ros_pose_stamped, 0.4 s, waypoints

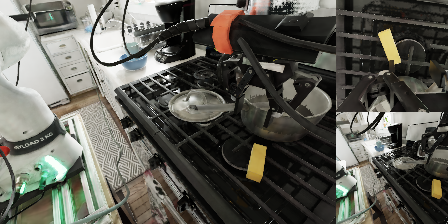R 397 -345 170, -1 -2 -100, -13 99 -2, 55. Camera 147 -471 385, 37 69 -62, 83 -55 -11
pose: {position: {x: 0.3967, y: -0.3445, z: 0.1700}, orientation: {x: 0.064, y: -0.998, z: 0.011, w: 0.008}}
gripper: {position: 0.0549}

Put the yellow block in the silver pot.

pose: {position: {x: 0.4023, y: -0.3769, z: 0.0950}, orientation: {x: 0.235, y: -0.972, z: 0.001, w: 0.002}}
gripper: {position: 0.0552}
